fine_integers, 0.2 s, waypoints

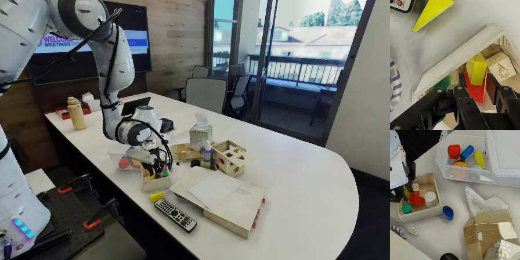R 473 24 63, 1 0 -100, -28 96 0, 31. Camera 35 -595 647, 70 58 -43, 64 -77 -1
47255,2372,6257,-4427,30981,12,3073

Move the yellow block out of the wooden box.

47255,2372,6257,-4427,30981,12,0
